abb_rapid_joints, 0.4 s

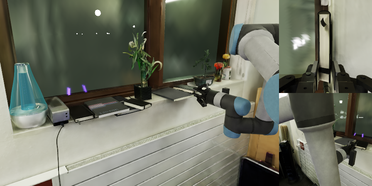R joints -224 -16 96 -260 -51 90, 680 -258 12, 100 -9 -1, -1 1 -100, 17. Camera -20 620 312, 79 -56 -27, -58 -82 0
MoveAbsJ [-224.4,-16.2,96.3,-259.7,-50.6,90.1], vmax, fine, tool0;
g_MoveTo 17.3;

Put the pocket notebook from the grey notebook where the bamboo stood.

g_MoveTo 58.3;
